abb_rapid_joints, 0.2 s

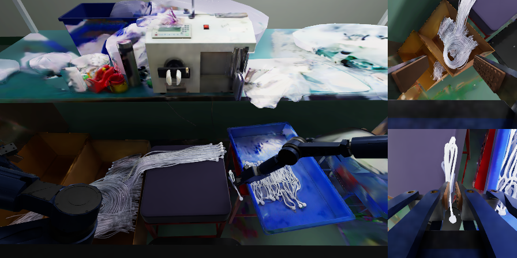R joints -37 57 -71 88 26 33, 436 -203 -169, 16 35 -92, 21 -93 -31, 10. L joints 25 137 146 45 -108 -61, 324 527 146, 30 0 -95, -64 -74 -20, 75. Torso joints 60. Base. Camera 21 1 651, 69 0 -73, 0 -100 0
T_ROB_R: MoveAbsJ [-36.7,57.4,-71.2,88.2,26.2,32.6], vmax, fine, tool0;
T_ROB_R: g_MoveTo 10.1;
T_ROB_L: MoveAbsJ [25.3,137.2,145.7,44.6,-107.9,-61.3], vmax, fine, tool0;
T_ROB_L: g_MoveTo 75.0;
Set_torso [60.0];
Set_base [0.0,0.0,0.0];

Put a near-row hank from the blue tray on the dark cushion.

T_ROB_R: MoveAbsJ [-35.2,67.5,-64.6,85.4,26.5,37.4], vmax, fine, tool0;
T_ROB_R: g_MoveTo 0.0;
Set_base [0.0,-0.1,0.0];
